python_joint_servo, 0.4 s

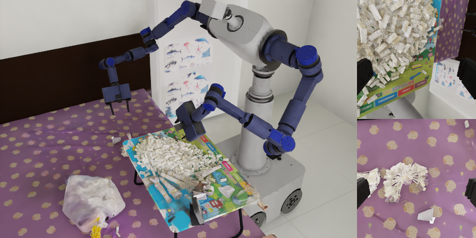R joints -20 46 68 -81 79 80 -69, 533 -381 268, 12 53 -84, 97 -23 -1, 82. L joints -13 72 -49 -88 -78 89 -49, 513 186 474, 2 -64 -77, -5 -77 64, 70. Camera 1279 1296 1452, -46 -68 -56, -83 56 0
right.servo_j([-0.352, 0.796, 1.183, -1.422, 1.380, 1.400, -1.205])
right.gripper.move(0.082)
left.servo_j([-0.232, 1.250, -0.862, -1.532, -1.368, 1.560, -0.861])
left.gripper.move(0.070)

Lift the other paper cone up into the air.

left.servo_j([-0.289, 0.921, -0.500, -1.669, -1.287, 1.559, -0.985])
left.gripper.move(0.071)
